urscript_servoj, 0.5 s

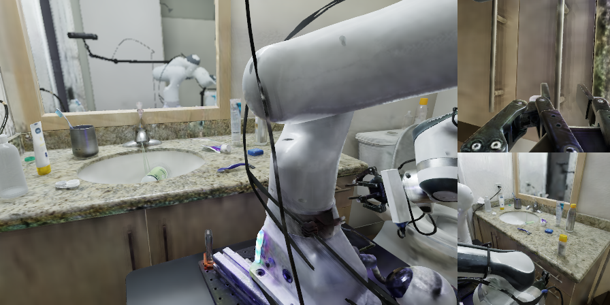R joints 25 -72 -126 -135 -2 145 -26, 220 -378 -64, 86 28 -43, 44 0 90, 35. Camera -332 271 306, 88 -36 -30, -38 -93 0
servoj([0.4341, -1.2484, -2.1996, -2.3621, -0.0354, 2.5321, -0.4494])
rq_move(152)

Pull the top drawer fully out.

servoj([0.4439, -1.2480, -2.1934, -2.3504, -0.0213, 2.5199, -0.4358])
rq_move(151)
